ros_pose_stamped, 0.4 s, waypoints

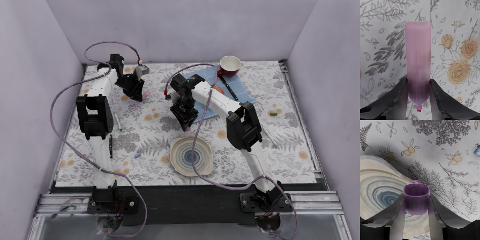R 315 8 72, -8 26 -96, 65 -72 -25, 22. L 483 228 70, 21 -54 -82, -75 -62 22, 22. Camera -179 13 943, 52 2 -86, -1 -100 -3
right_pose: {position: {x: 0.3148, y: 0.0084, z: 0.0716}, orientation: {x: -0.927, y: -0.350, z: -0.008, w: 0.136}}
right_gripper: {position: 0.0225}
left_pose: {position: {x: 0.4830, y: 0.2280, z: 0.0699}, orientation: {x: 0.875, y: -0.377, z: 0.211, w: 0.218}}
left_gripper: {position: 0.0224}

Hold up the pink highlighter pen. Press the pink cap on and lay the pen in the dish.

right_pose: {position: {x: 0.2939, y: 0.0529, z: 0.1181}, orientation: {x: -0.890, y: -0.330, z: -0.007, w: 0.316}}
right_gripper: {position: 0.0000}
left_pose: {position: {x: 0.4371, y: 0.2030, z: 0.1446}, orientation: {x: 0.844, y: -0.252, z: 0.285, w: 0.378}}
left_gripper: {position: 0.0000}
